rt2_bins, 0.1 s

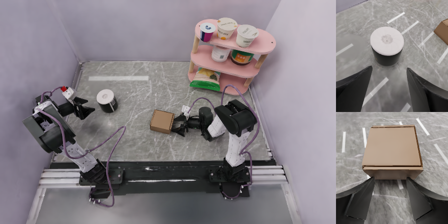R 268 -51 39, 23 94 -23, 97 -24 -2, 69. L 339 396 134, 66 -70 -25, -71 -70 7, 72. Camera -187 17 949, 51 -3 -86, -2 -100 3

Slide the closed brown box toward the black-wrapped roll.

0 130 134 128 128 128 132 51 129 127 125 127 127 128 41
